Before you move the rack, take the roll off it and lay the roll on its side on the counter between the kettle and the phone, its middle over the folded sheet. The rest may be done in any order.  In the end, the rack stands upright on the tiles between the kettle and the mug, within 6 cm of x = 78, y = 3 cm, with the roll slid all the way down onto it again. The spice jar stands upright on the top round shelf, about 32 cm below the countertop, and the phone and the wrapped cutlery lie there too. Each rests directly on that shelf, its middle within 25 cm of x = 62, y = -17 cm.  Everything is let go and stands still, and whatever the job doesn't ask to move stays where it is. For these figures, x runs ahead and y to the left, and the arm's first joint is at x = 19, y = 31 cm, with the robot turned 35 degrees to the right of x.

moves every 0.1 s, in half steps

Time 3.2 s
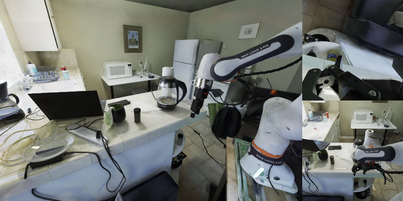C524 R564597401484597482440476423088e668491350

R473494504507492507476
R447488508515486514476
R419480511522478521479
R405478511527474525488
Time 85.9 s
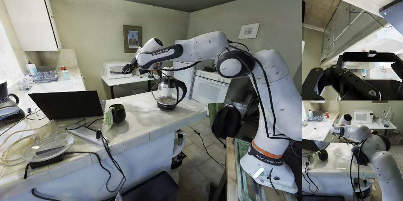C524 R454548484433561542448501415084e588513386

R590432534500484497490
R583450524499486498490
R560468504499488498490
R561474503500488500490
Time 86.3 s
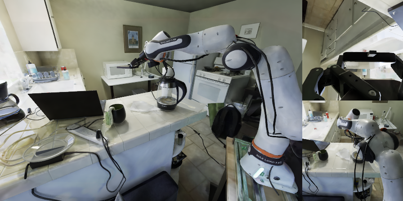C524 R466541492432562540450501413084e595508389

R568476506500488500490
R579474515500488500490
R569474508500490500490
R573472510500490500490
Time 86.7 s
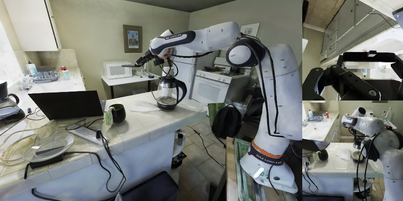C524 R475539498432563538452501412084e600505390

R573470507500488500490
R580470512500488500490
R566474507501490502490
R567472509501490502490
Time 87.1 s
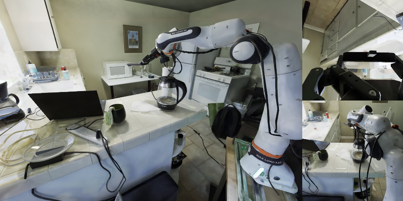C524 R485536504432563536454501411084e605502391

R570472509501488502490
R576472515501488502490
R565474508501490502490
R566472510501490502490
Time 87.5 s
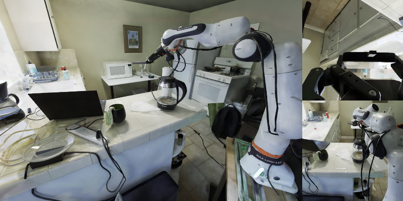C524 R496534510431564534456501410084e609500393

R566472510501490502490
R575470516501488502490
R561474510501490502490
R564472514501490502490
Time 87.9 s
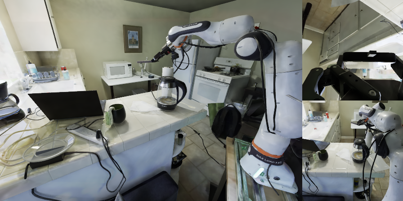C524 R506532515431564532459501409084e613499394

R564472518502490503490
R571470524502490503490
R557470518502492503490
R561472523502492503490
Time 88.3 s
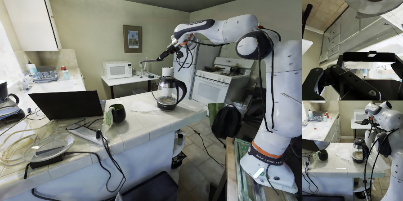C524 R516530520430565530461500408084e616499395

R562474525502492503490
R569478532502492503490
R555480525504494502490
R555484530504496502490
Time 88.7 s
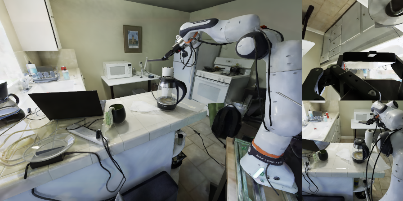C524 R527530526430565529461500408084e619499397

R556490531503496505490
R564494538503496505490
R550494533503496505490
R553500536
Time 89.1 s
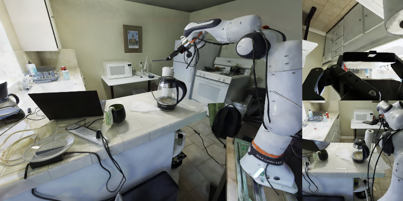C524 R537530531430565529461500408084e622499399

R552506539502498503490
R558510544502500503490
R547506538e516508523
R548512540505500504490e518508522
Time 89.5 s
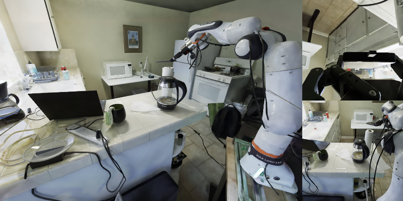C524 R547534537430565530459499409084e623500402

R548516540503500505490
R556522544503502505490
R540514536503500505490
R540520533503500505490
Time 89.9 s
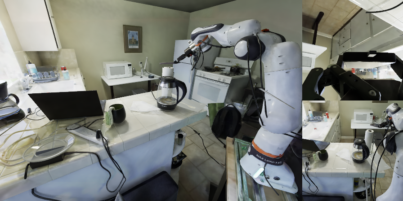C524 R556539543431565532457498410084e626501405

R540526533503500505490
R547534538503502505490
R536526531
R538534529502500503490
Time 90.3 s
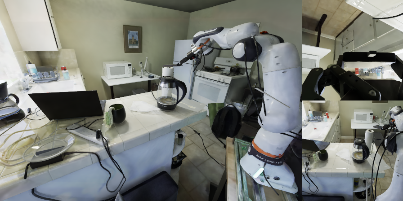C524 R564545548431565533455497411084e627503408

R538540527502500503490
R542548529502502503490
R532538521
R533546519
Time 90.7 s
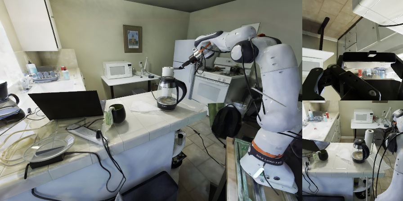C524 R571553553432565534453496412084e628505412

R530552515503500500490
R536564516
R528550512503500500490
R527556510502500499490
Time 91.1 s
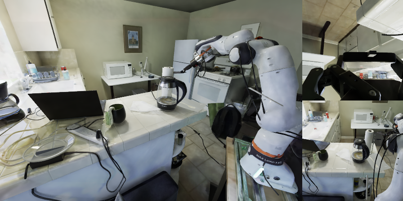C524 R577564555433566533453495412084e628508415

R525560507
R525570504502500496490
R520556503
R518560504503500498490
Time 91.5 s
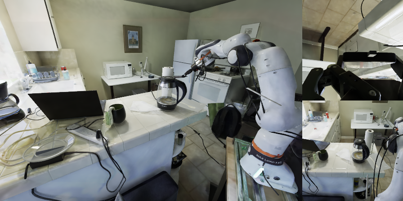C524 R580575555434569531453494412084e628510417

R517564503505500497490
R520574503504500495490
R517558503
R516562501503500498490
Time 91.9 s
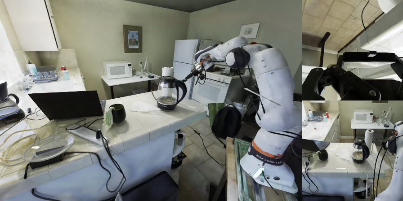C524 R583586555436571529454494412084e628513420

R516566501505500497490
R518576502504500495490
R514560502
R514564502503500498490
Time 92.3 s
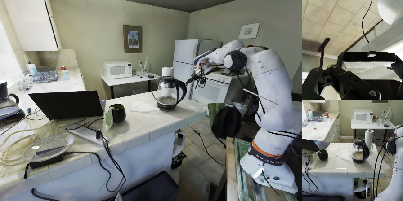C524 R586598555438574527454494411084e628516422

R516566501505500497490
R518574502504500495490
R514558502
R510562500503498498490
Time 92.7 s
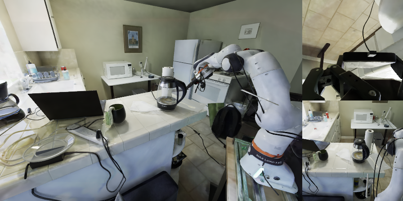C524 R589609554440576526454494411084e627520425

R509566499504496499490
R509576499504496499490
R507560500506496498490
R503564498507496500490
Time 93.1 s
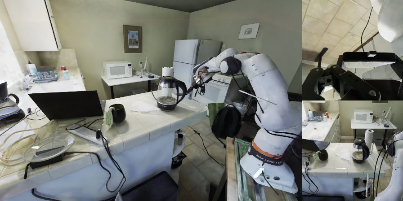C524 R591621553441577523456493410084e627524428

R497566495507492500490
R495574489507490503490
R495558493507492503490
R492560489508490504490
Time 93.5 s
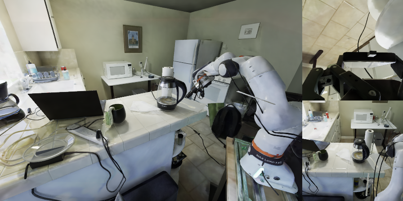C524 R591633550440577519461493408084e627529431

R485560486508488504490
R482568481509486506490
R484552487509488506490
R479554481509486509490
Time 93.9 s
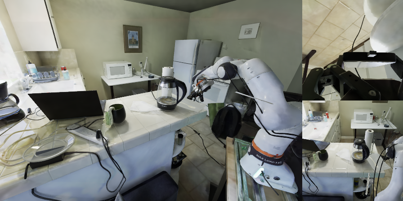C524 R590644546437576516467493406084e628533433

R474556477510482510490
R466560470509478513490
R471546476508482511490
R465546471508480514490
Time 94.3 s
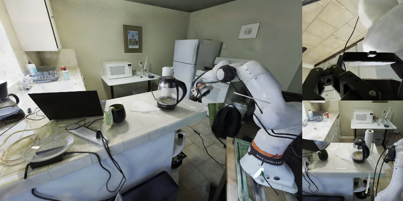C524 R587654541433574511476493403084e629538436

R460544467509476516490
R453548462508474519490
R460536472509480516490
R459540470509478516490
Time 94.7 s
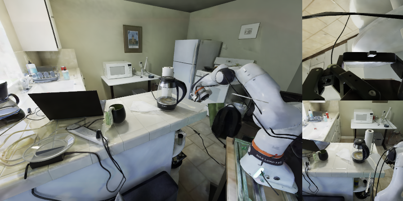C524 R582663534429570505488494401084e630543438

R455542468510476517490
R451548461509472520490e520552518
R460536472507478517490e519544513
R458542471506480515490
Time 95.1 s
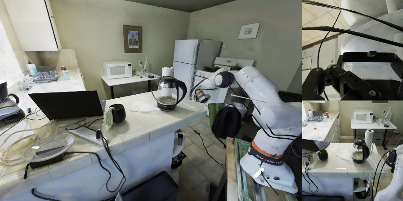C524 R576671528424565498499496400084e631550440

R455544471508478514490
R451546469508476514490
R440552471506480513490
R435552477506484508490
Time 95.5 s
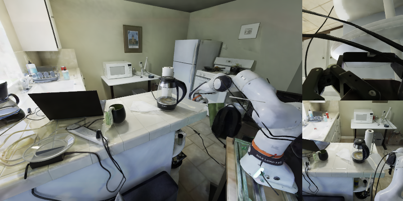C524 R570679523421560493507497400084e630557441

R441542486505486507490
R443538492505490504490
R447532498505492504490
R453526499506494501490
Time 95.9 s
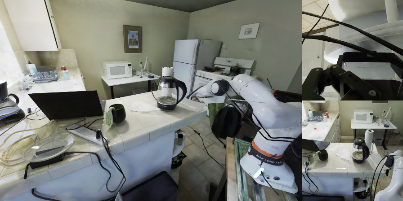C524 R563686520420559490510497401084e628565441

R460524502506496501490
R469514505
R473514507
R477512509
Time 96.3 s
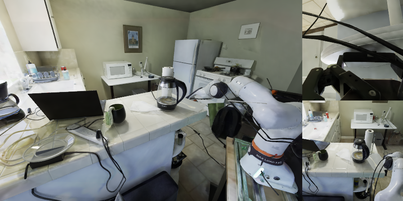C524 R559689520419558489512498401084e627569441

R477512506
R477514506
R476514505
R475514506
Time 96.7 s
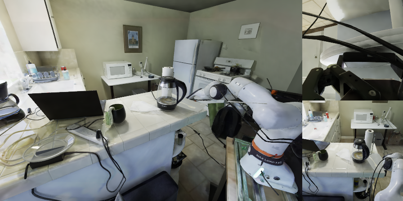C524 R557691520419558489512498401084e626571441

R477512506
R482510506
R486508505
R489506505
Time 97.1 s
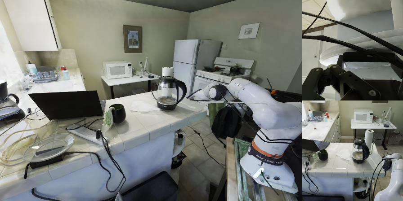C524 R556692520419557489512499401084e626573441

R489504505
R489504505
R491504504
R494504502
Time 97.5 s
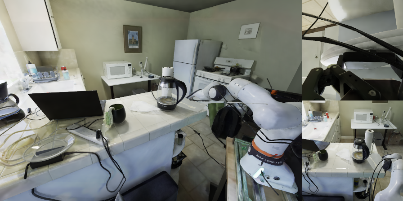C524 R555692520419558490512500401084e625573441

hold
hold
hold
hold
hold
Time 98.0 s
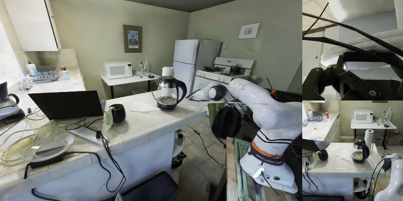C524 R555692521420559490512500401084e625573441

hold
hold
hold
R503500498500500500514
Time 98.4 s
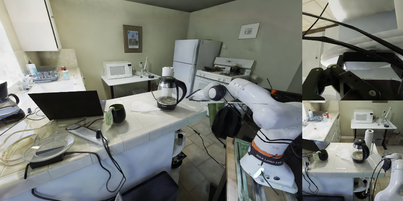C524 R555692521420559490512500401083e625573441

R504500499500500500505
R504500499500500500505
hold
hold
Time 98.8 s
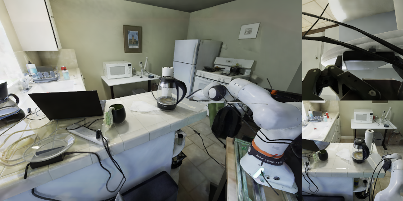C524 R555692521420559490512500401088e625573441

hold
hold
R498498497
R498498497
R498498497
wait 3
R528492502
R558486506
R582472508
R595456506
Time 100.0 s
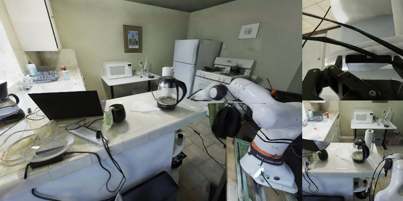C524 R562692523420559492510500400088e628572441

R589446501
R586426518504494495500
R583412534508494487500
R547418553512496479500
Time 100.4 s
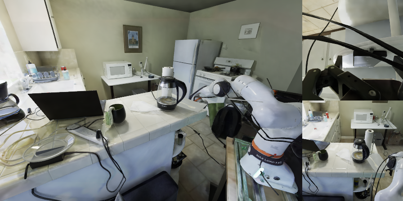C524 R575684529422562494510503401088e632566442

R511430564513498474500
R483450566512500469500
R475432562511508467500
R476402559509514471500
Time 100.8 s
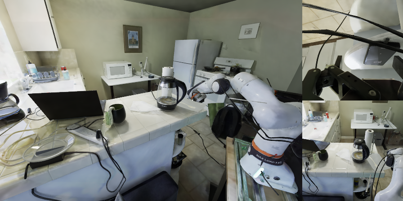C524 R574674538430571500509508401088e629559441

R493368539506520481500
R513342518500522490500
R533332491496524498500
R542330473492526503500
